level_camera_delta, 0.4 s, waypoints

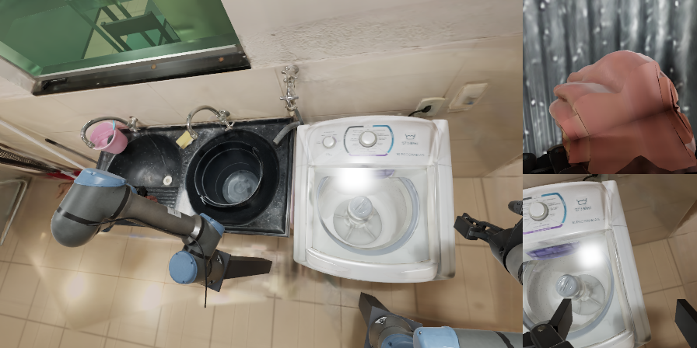R 318 682 82, 14 87 48, 95 2 -31, 87. L -978 1145 288, -2 98 -20, -8 -20 -98, 73. Camera 1120, -26 91 32, 96 28 0

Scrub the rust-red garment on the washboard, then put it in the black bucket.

R500500500500500500501 L499496493500500500460
